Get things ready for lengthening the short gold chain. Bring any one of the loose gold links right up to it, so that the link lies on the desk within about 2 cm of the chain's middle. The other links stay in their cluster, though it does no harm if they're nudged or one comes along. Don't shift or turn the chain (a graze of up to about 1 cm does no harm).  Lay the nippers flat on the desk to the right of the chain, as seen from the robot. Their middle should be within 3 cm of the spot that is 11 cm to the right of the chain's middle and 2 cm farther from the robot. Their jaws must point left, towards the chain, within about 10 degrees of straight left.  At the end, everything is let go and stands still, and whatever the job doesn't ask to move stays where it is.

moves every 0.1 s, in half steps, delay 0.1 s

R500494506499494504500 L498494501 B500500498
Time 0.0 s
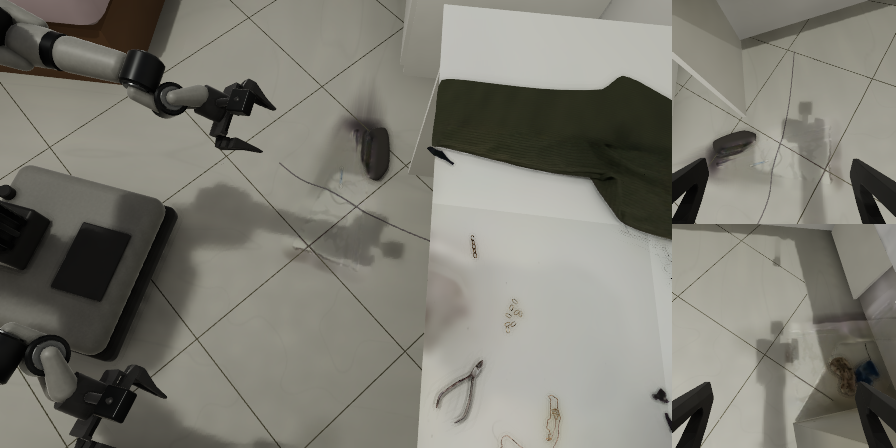C569 R425708243567565465472478407089e315657286 L465707380577563493472523407089e347657402

R499488513498488509500 L495486497
R498472530497474518492 L492470500
R499458540494464524492 L486462502
R499438548490450530492 L481448505
R496430553489444536500 L477438506
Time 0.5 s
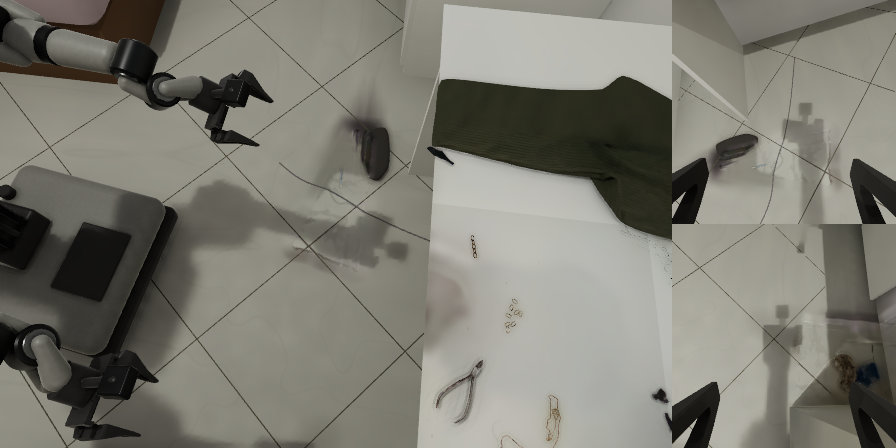C569 R424703251563574477495475403080e314652278 L464698380578562492472523407090e346658404

R493422556487438541494 L477426508e482506509
R493412556485434544500 L475424507e485506506
R494404554483432544494 L474422503
R497400549483434544500 L475422501
R499404542484440540500 L476426505
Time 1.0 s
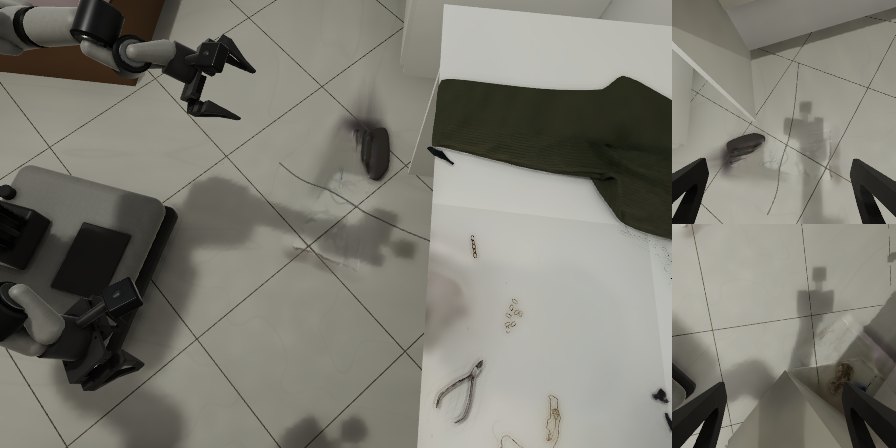C569 R420686273534594502561479423071e324624258 L458677382578562493473524407090e343658407

R506406542485442535500 L480430502
R507420540488450530500 L483440499
R507432546492458525500 L489444499
R505454532494472516500 L491462496
R500474516495482512500 L495476497
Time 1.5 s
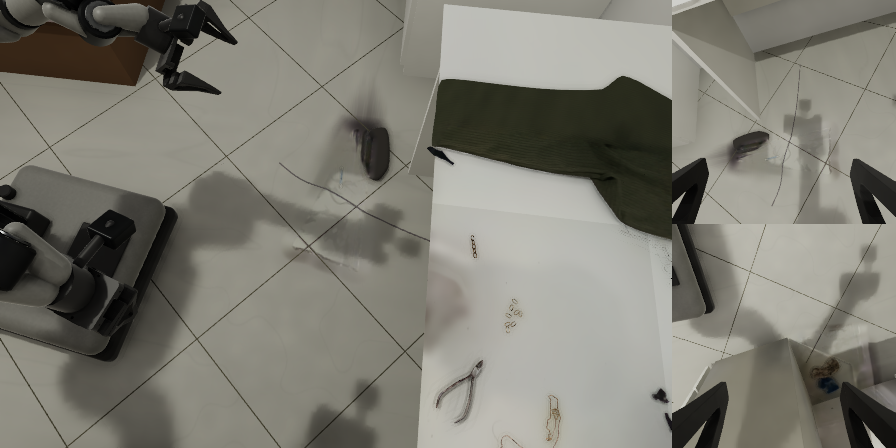C569 R419668285505600502591496459070e337596260 L453662384578562493473523407090e345657409

R499492502498492507500 L496492495
R499498496 L499496496
R498498494 L499500496
R499500496 L499500496
R499498496 L499500496
R499500496 L498500494
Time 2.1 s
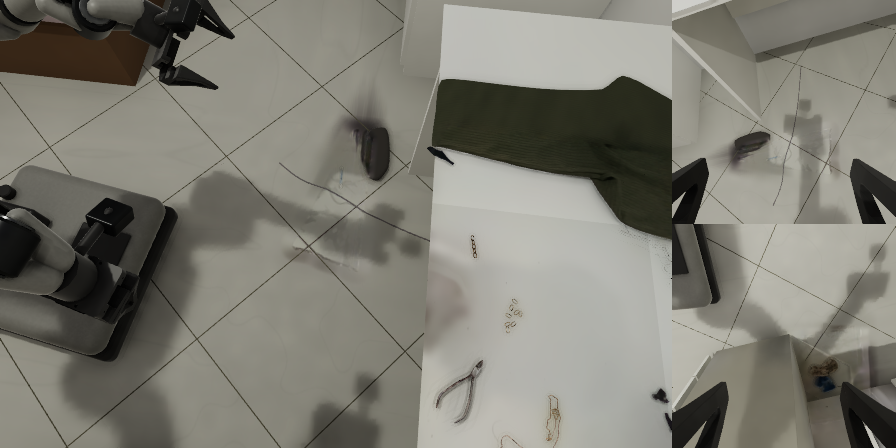C569 R419667287501600501593500464070e339594261 L453660384578563493473523407090e345656409

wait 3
B505500501
B510501502
B514501502
B518501502
B519502502
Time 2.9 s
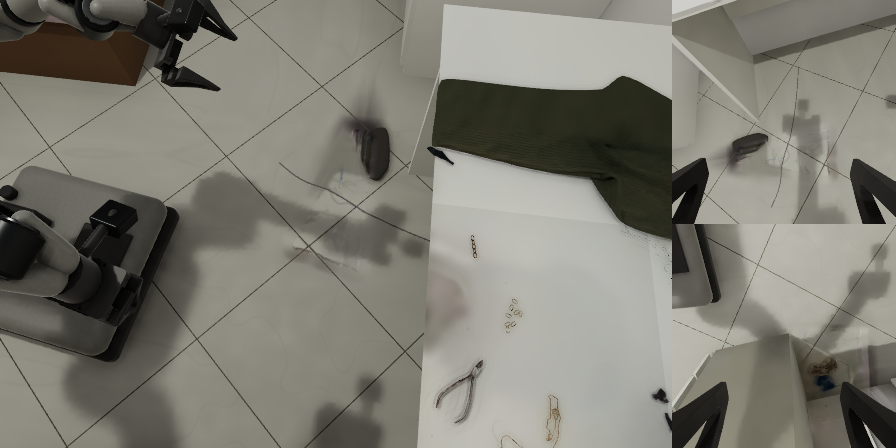C569 R421667286500600501594500465070e341594261 L454660383578563492473523407090e347656409

B519502503
B520502503
B519502503
B519502503
B519502503
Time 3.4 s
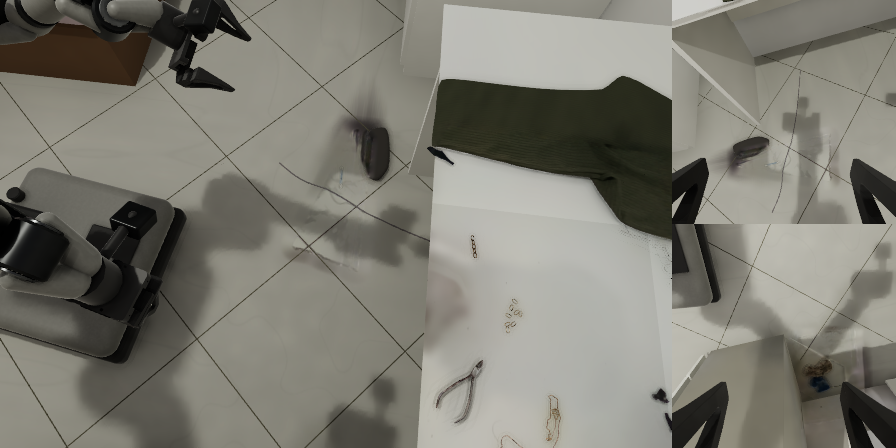C569 R428667286501600501594500465070e348594260 L460660383578563493473523406090e353656408

B519502503
B520502503
B520502503
B520502503
B519502503
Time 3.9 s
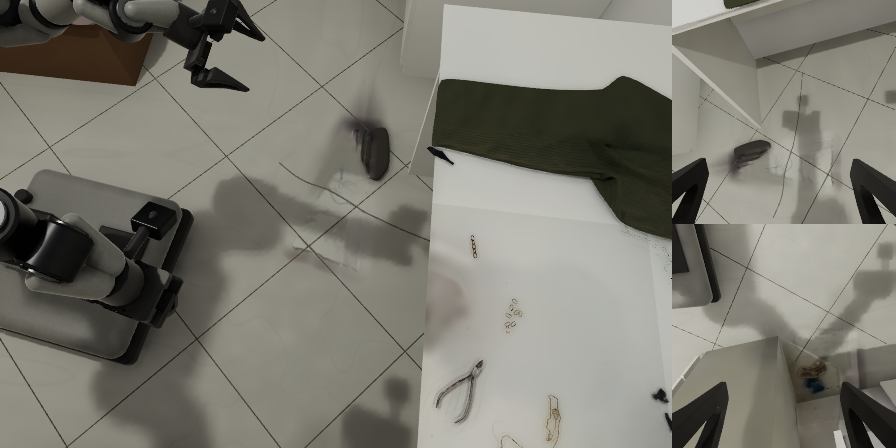C569 R434667285500600501594500466070e354594259 L466660383578563494474523406090e359656407

B519502503
B519502503
B519502503
B519502503
B520502503
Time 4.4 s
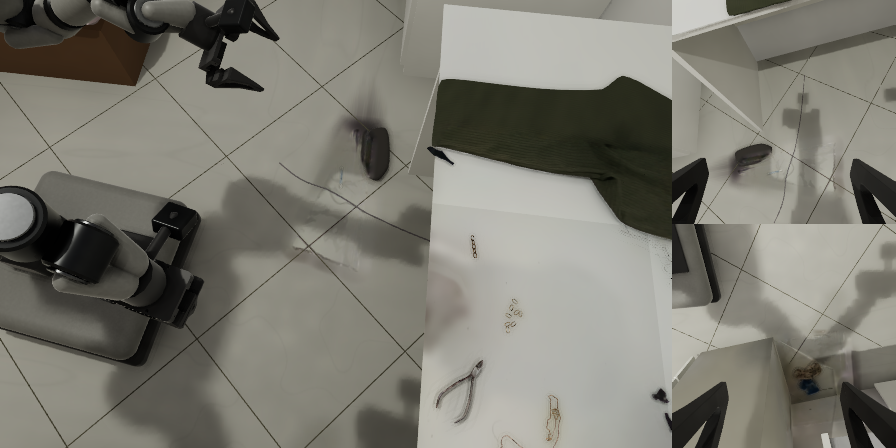C569 R441667285500600501594500467070e361594258 L472660383578563494475523406090e364656406

B520502503
B520503503
B519503503
B519502503
B519502503
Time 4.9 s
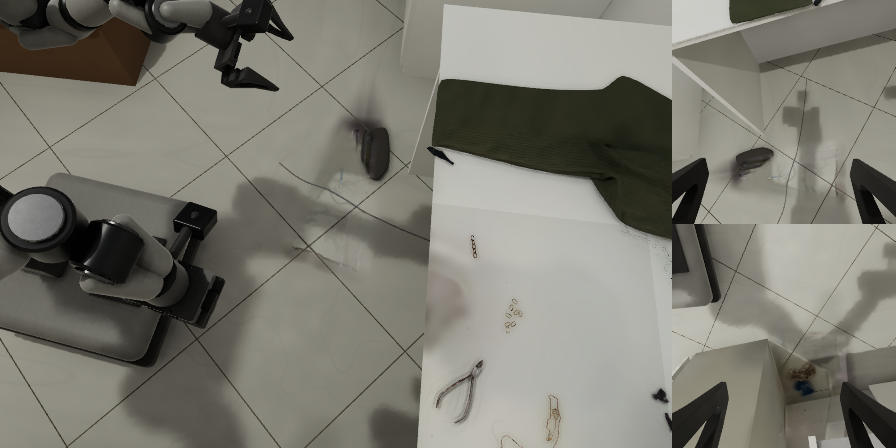C569 R448667285500600501595500468070e369594258 L478660383578563495475523406090e370656406

B519502502
B520502503
B520502503
B519502503
B519502503
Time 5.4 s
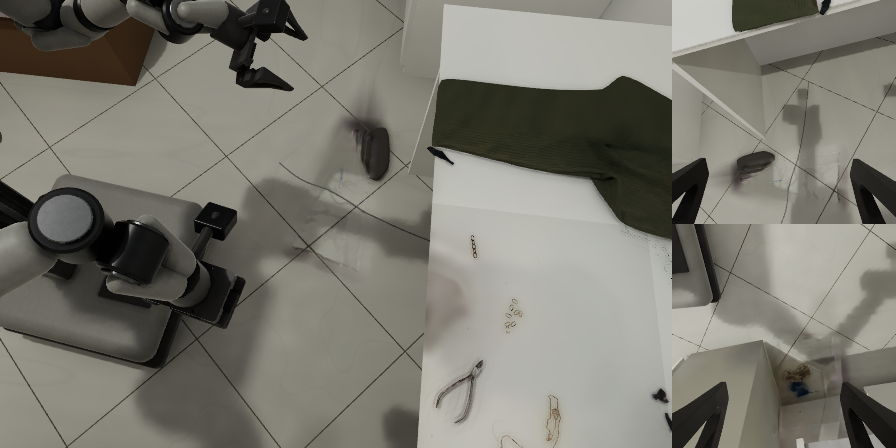C569 R455667285500600501595500468070e375594257 L484660383578563495476523406090e376656405

B519502503
B519502503
B520502503
B520502503
B520502503
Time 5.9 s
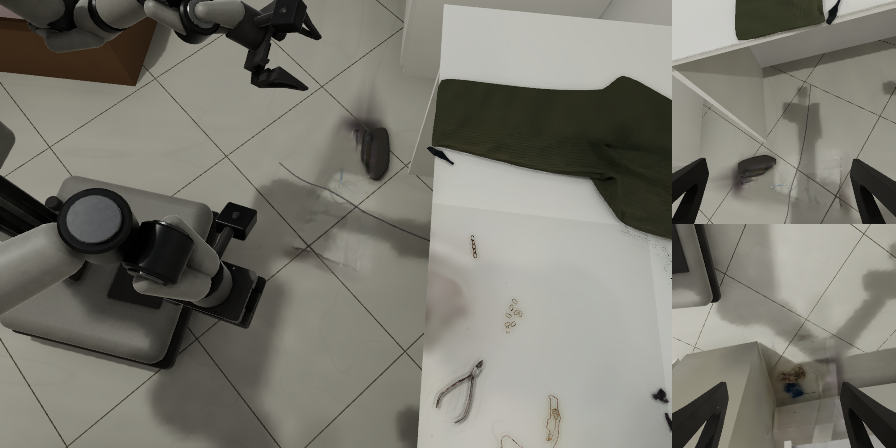C569 R461667285500600501595500469070e382594256 L490660384578563496477523405090e382656405

B519502503
B519502503
B519502503
B519502503
B519502503
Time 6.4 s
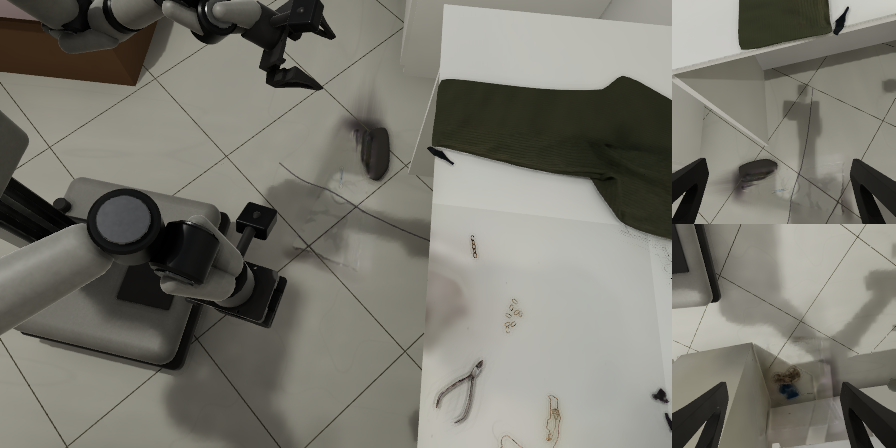C569 R468667285500600501595500470070e389594256 L496660384578563497478523405090e388656404

B519502503
B519502503
B520502503
B520502502
B520502502
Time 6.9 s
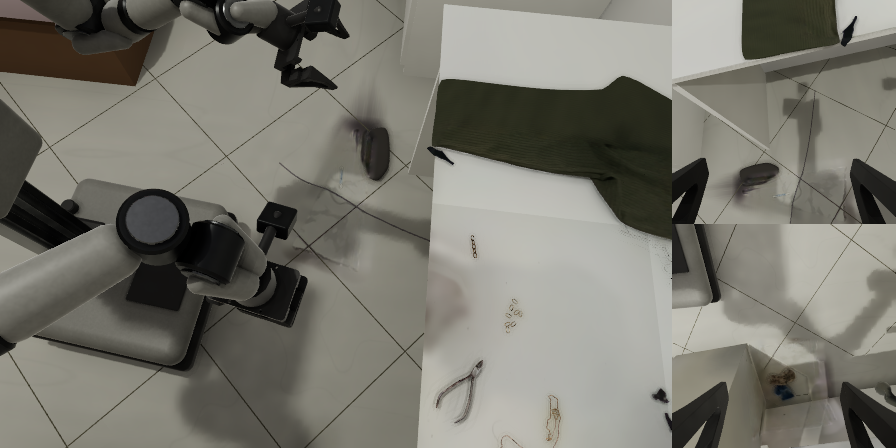C569 R475667285500600501596500471070e396594255 L502660384578563497478523405090e393656403

B519502503
B519502503
B519502503
B519502503
B520502503
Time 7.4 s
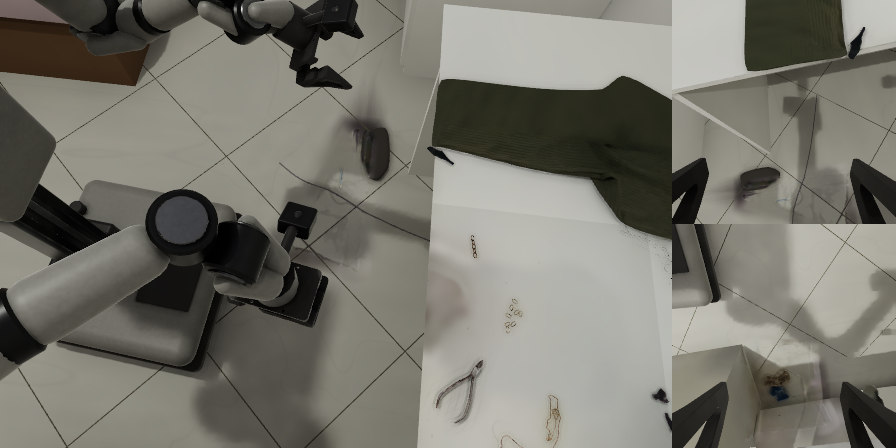C569 R481667285500600501596500471070e403594255 L508660384578563498479523405090e399656403

B520502503
B520502503
B519502503
B519502503
B519502503
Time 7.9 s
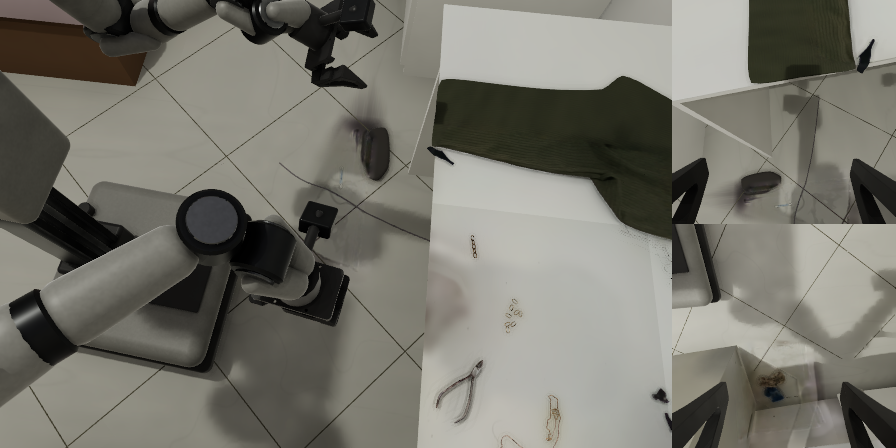C569 R488667285500600501596500472070e410594254 L514660385578563498480523405090e405656402

B519502503
B520502503
B519502503
B519502503
B519502503
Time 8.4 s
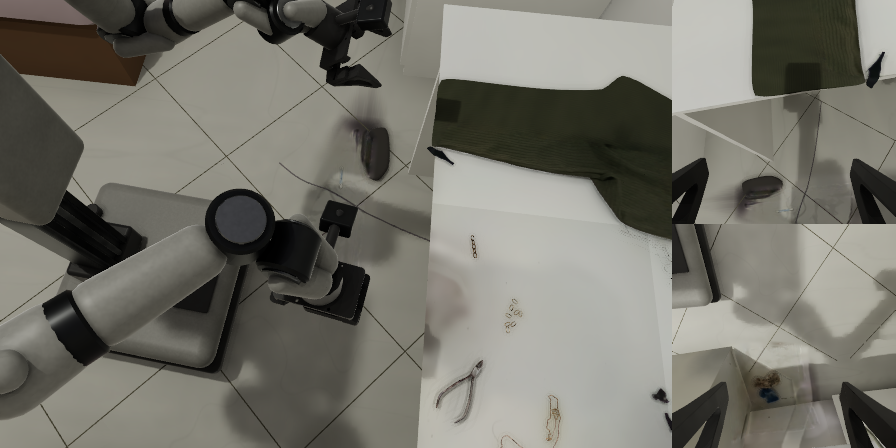C569 R495667286500600501596500473070e417594254 L520660385578563499481523405090e411656402

B519502503
B520502503
B520502503
B520502503
B520502503
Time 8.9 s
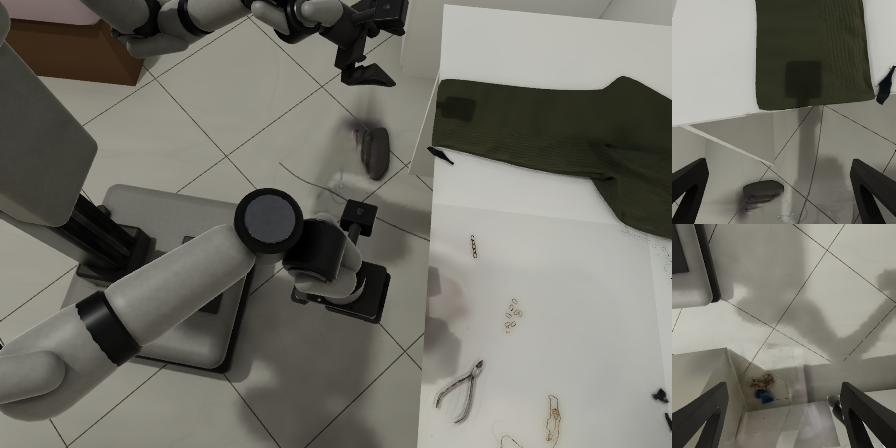C569 R502667286500600501596500474070e424594253 L526660386578563500482523404090e417656402

B519502503
B519502503
B519502503
B519502503
B520502503
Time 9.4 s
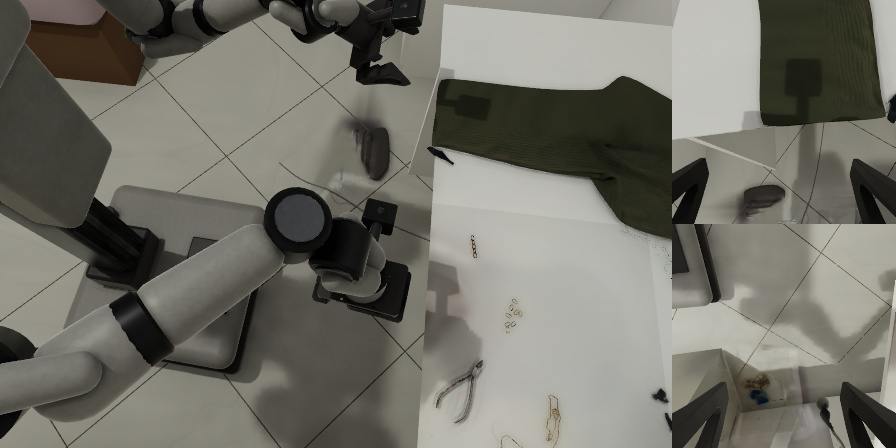C569 R508667286500600501597500474070e431594253 L532660386578563500482523404090e422656401

B520502503
B520502503
B519502502
B519502503
B519502503
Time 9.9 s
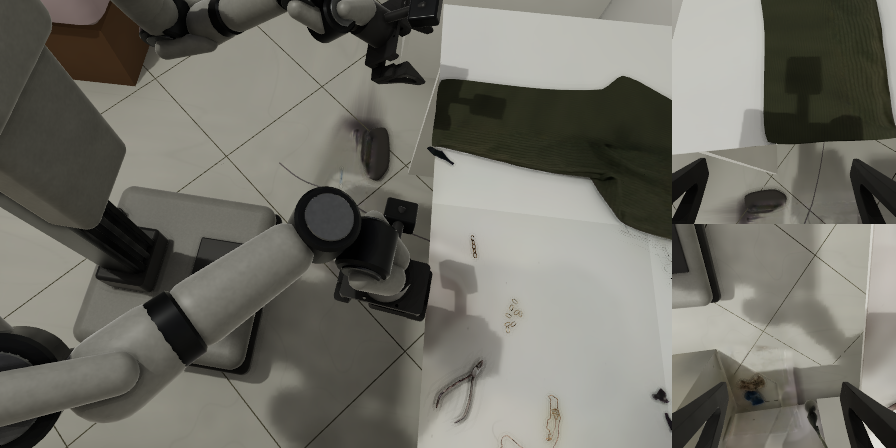C569 R515667287500600501597500475070e438594253 L538660387578563501483523404090e428656401

B519502503
B519502503
B519502503
B520502503
B520502503
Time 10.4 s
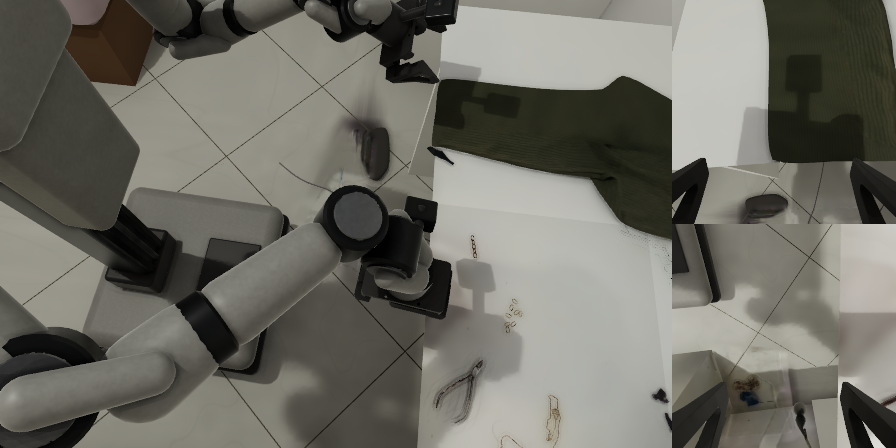C569 R522667287500600501597500476070e445594253 L543660388578563502484523404090e434656401

B520502503
B520502503
B519502503
B519502503
B519502503
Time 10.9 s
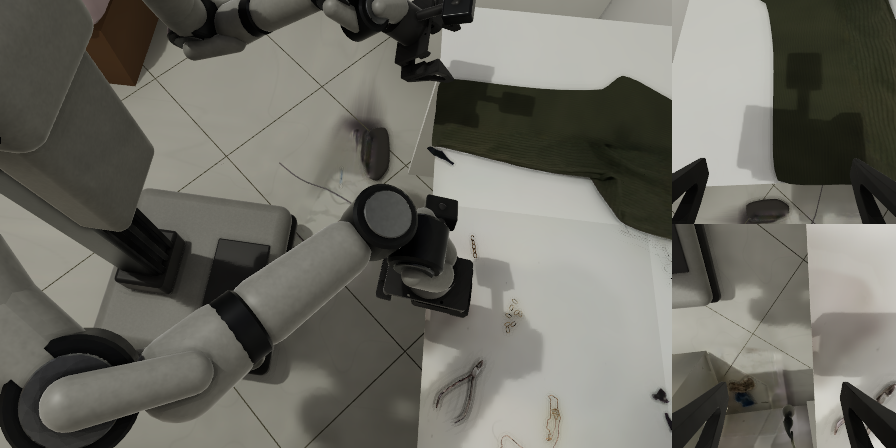C569 R529667288500600501597500477070e452594253 L549660388578563502485523404090e440656401

B519502503
B519502503
B520502503
B520502503
B520502503
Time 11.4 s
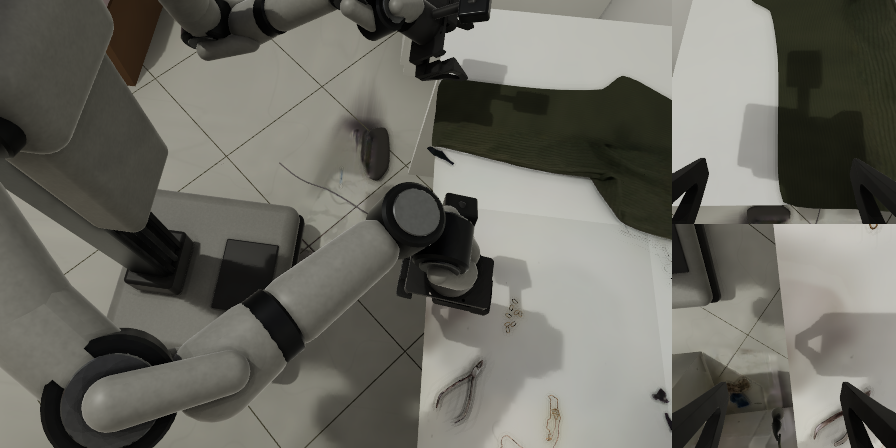C569 R535667288500600501597500478070e459594253 L555660389578563503485523404090e446656401

B520502503
B519502503
B519502503
B519502503
B519502502
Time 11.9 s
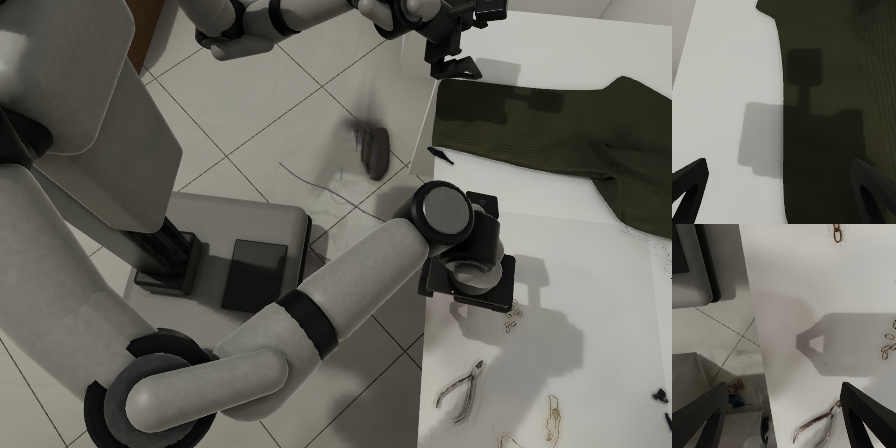C569 R542667289500600501598500478070e466594253 L561660390578563504486523404090e451656400

B519502503
B519502503
B519502503
B520502503
B520502503
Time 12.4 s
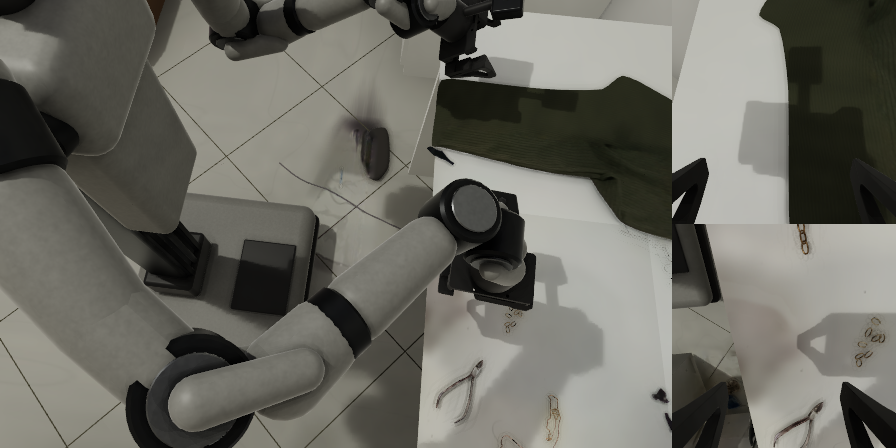C569 R549667290500600501598500479070e473594253 L567660391578563504487523403090e457656400

B520502503
B520502503
B519502503
B519502503
B519502503
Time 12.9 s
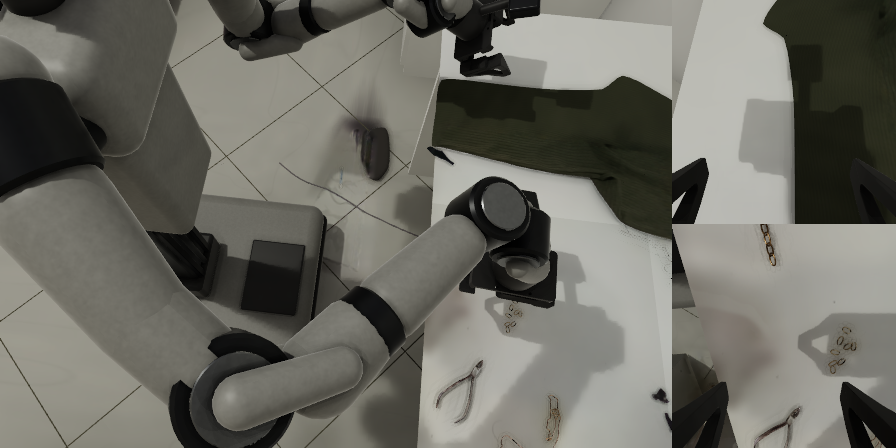C569 R555667291500600501598500480070e480594253 L573660392578563505488523403090e463656400

B519502503
B520502503
B520502503
B520502503
B519502503
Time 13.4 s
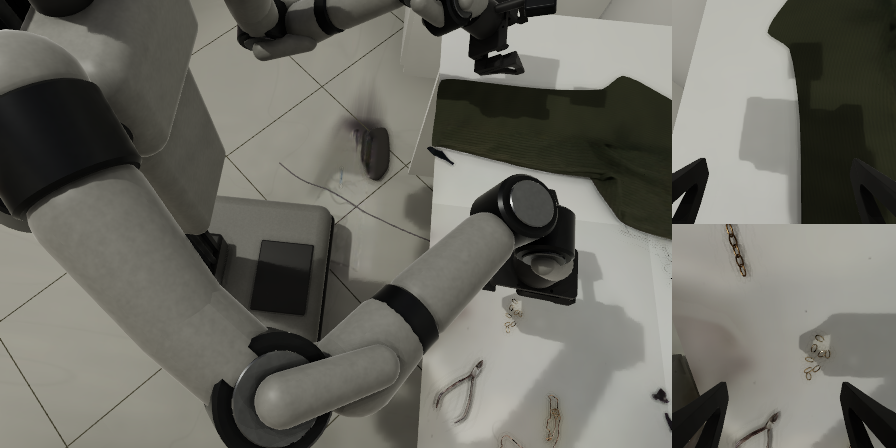C569 R562667291500600501598500481070e487594253 L579660393578563505488523403090e469656400

B519502503
B519502503
B519502503
B515501502
B510501501
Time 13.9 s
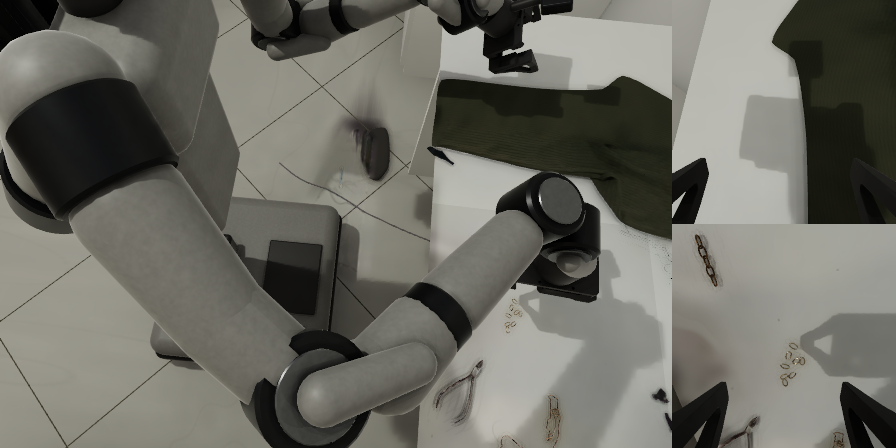C569 R569667292500600501598500481070e494594253 L585660394578563506489523403090e474656401

B505501500
hold
hold
hold
R500510496500510500474
R499522494500520500474
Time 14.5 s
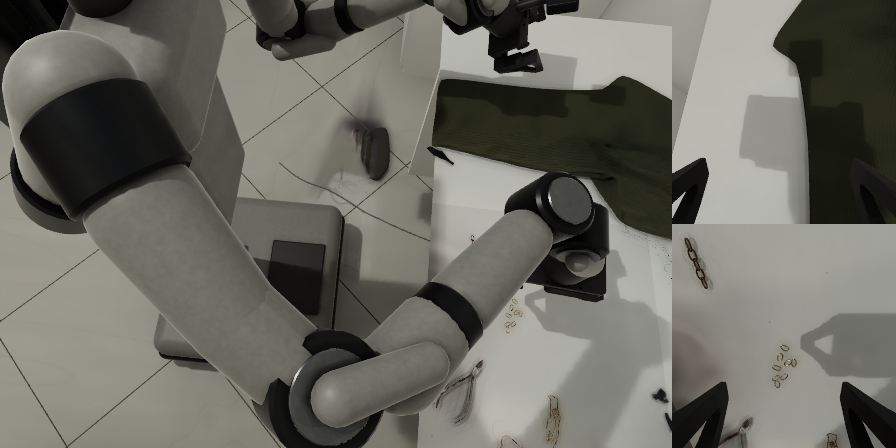C569 R570667292500600501598500481064e496594254 L586660394578563506489523403090e476656401

R499550492500536500461
R497570492500546502477
R494570497502538504489
R494558503502528502500
R496534504502514500500
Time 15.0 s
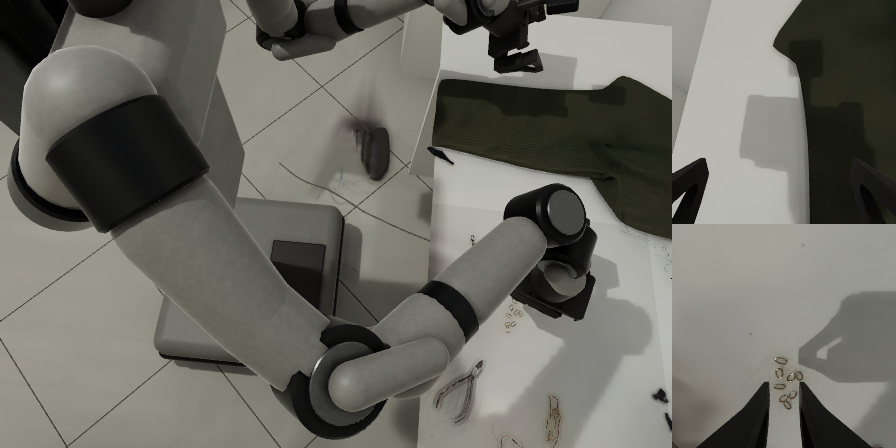C569 R570679289500600500588500452018e498603257 L586660394578563506489523403090e476656401

R499518506
R500506502
hold
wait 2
R500502502
R500502504
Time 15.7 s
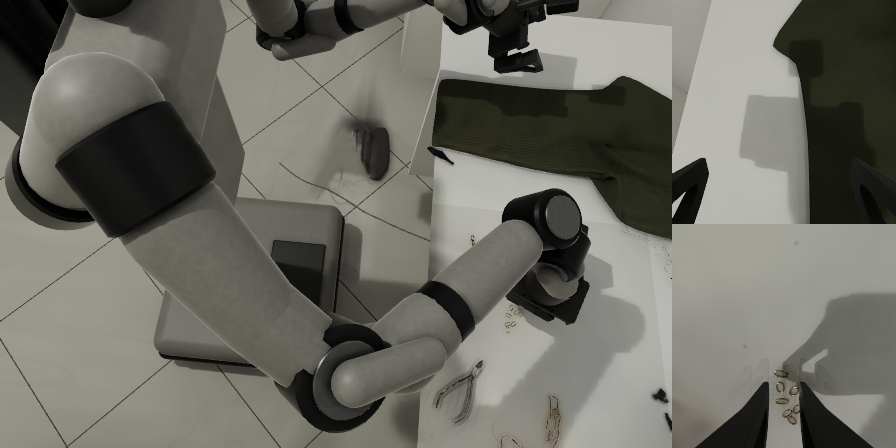C569 R570682289500600500586500449019e498606258 L586660394578563506489523403090e476656401

hold
hold
hold
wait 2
R500508500
R498514500
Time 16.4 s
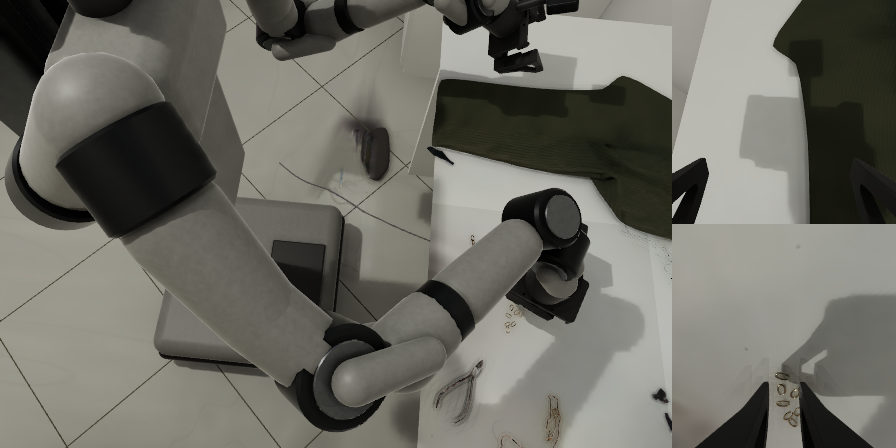C569 R570682289500600500586500449019e498606258 L586660394578563506489523403090e476656401

R498512500
R500508502
R502508500
R500510500
R500510498
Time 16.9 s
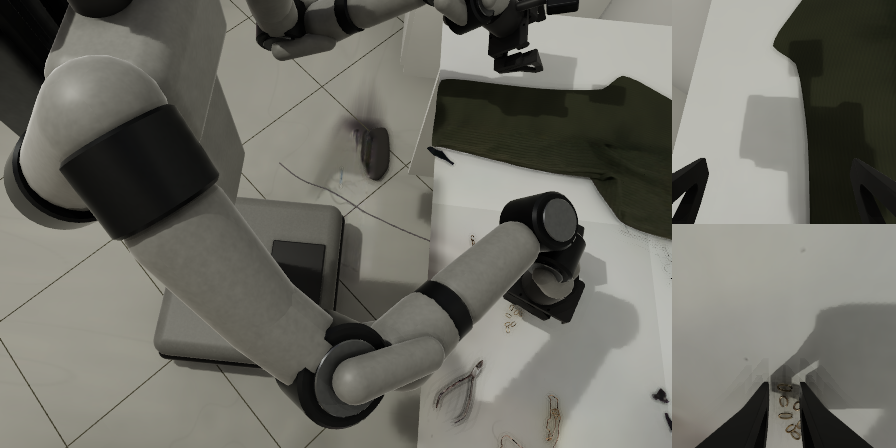C569 R570684290500600501586501449019e498608259 L586660394578563506489523403090e476656401

R500506498
R502504500
R500506500
R500508500
R500512500
R500500500
R500500500
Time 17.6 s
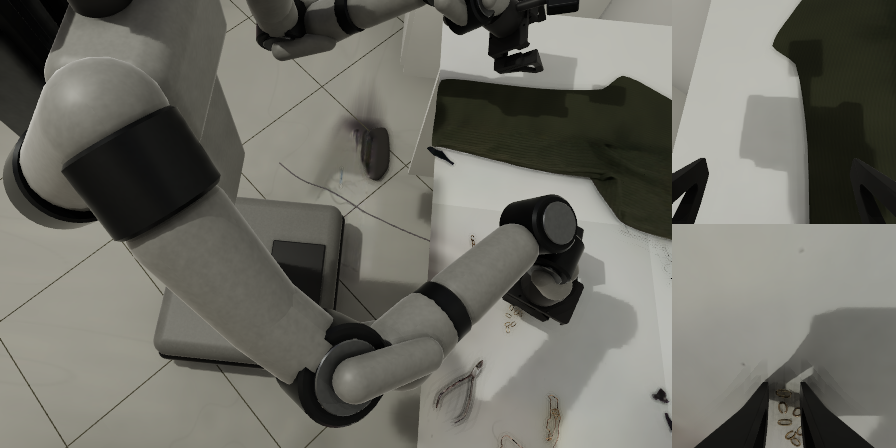C569 R570685290500600501585501448019e498609259 L586660394578563506489523403090e476656401

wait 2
R500500500500500500495
R500500500500500500495
R500500500500500500491
R500500500500500500493
R500500500500500500495
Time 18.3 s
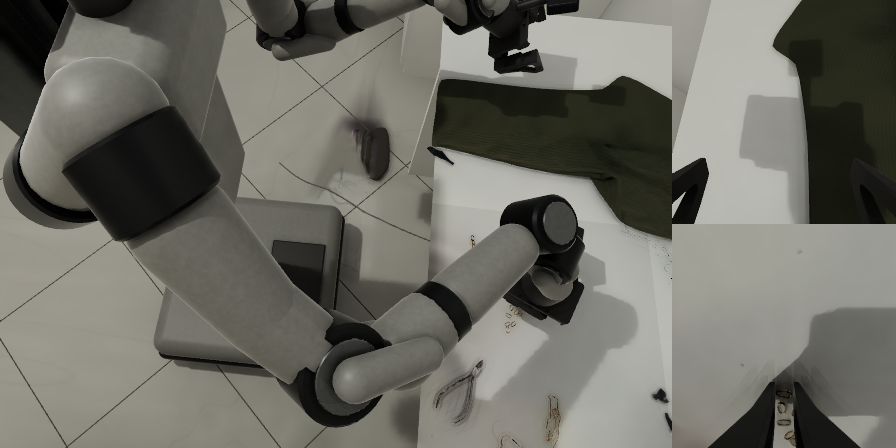C569 R571685290500600501585501448010e498609259 L586660394578563506489523403090e476656401

R500500500500500500495
R500500500500500500495
R500500500500500500495
R500494500500500500505
R500490500
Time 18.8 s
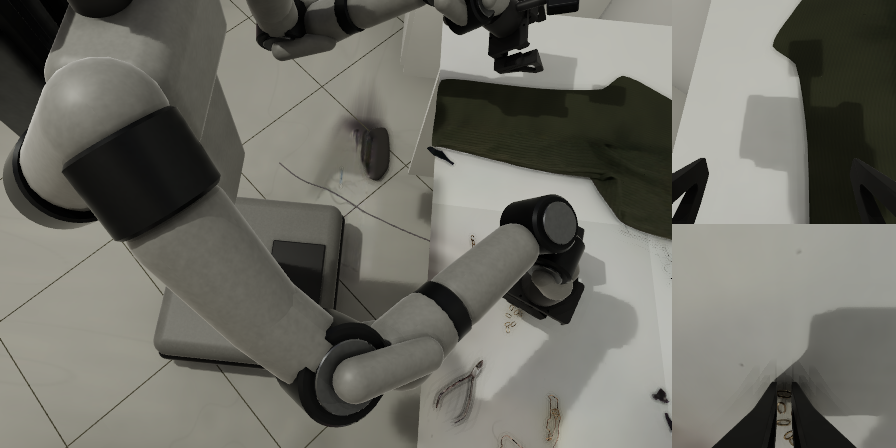C569 R571685290500600501585500448009e498609259 L586660394578563506489523403090e476656401

R500486498
R498480498
R498486498
R495496494
R493502495
